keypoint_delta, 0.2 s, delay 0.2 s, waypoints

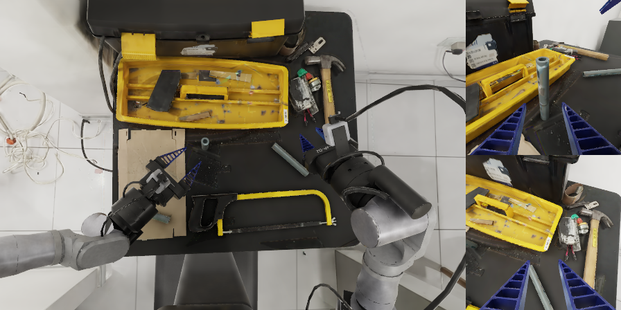R 256 667 102, -25 71 66, 92 -3 38, 42. L -36 764 49, 69 22 69, 71 1 -71, 53. Camera 870, 10 99 7, 100 -10 0

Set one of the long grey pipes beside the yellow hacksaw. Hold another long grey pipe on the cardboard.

R521535479499512480486511486 L501499502496503502503503496
